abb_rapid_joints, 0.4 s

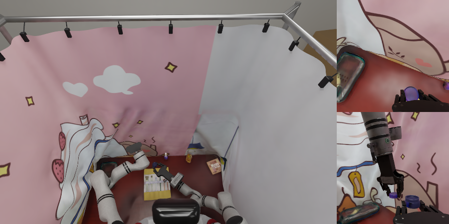R joints 36 120 -160 -45 -122 46 172, 415 106 179, 64 77 1, 77 -64 0, 33. L joints -58 -85 124 85 131 89 -260, 449 210 181, 36 15 -92, 39 -92 1, 34. Camera -56 33 1316, 64 -2 -77, -3 -100 0
T_ROB_R: MoveAbsJ [35.8,119.8,-159.5,-45.0,-122.4,46.3,172.1], vmax, fine, tool0;
T_ROB_R: g_MoveTo 33.3;
T_ROB_L: MoveAbsJ [-58.5,-85.3,123.7,85.1,131.2,89.1,-259.8], vmax, fine, tool0;
T_ROB_L: g_MoveTo 33.9;

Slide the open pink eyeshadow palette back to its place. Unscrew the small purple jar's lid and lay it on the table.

T_ROB_R: MoveAbsJ [35.8,119.8,-159.5,-45.0,-122.3,46.3,172.1], vmax, fine, tool0;
T_ROB_R: g_MoveTo 23.0;
T_ROB_L: MoveAbsJ [-41.3,-86.6,126.3,73.5,135.2,63.5,-232.5], vmax, fine, tool0;
T_ROB_L: g_MoveTo 23.5;
